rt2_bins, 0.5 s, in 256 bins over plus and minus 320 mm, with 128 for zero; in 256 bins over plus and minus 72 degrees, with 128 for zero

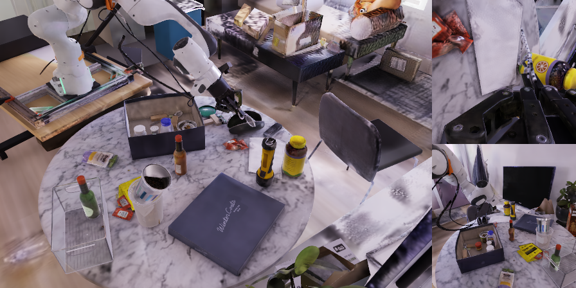R 782 236 194, 56 31 -76, 66 38 64, 6. Camera 1427 -648 972, -50 57 -65, 75 66 0

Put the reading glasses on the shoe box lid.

0 137 108 128 128 128 120 254
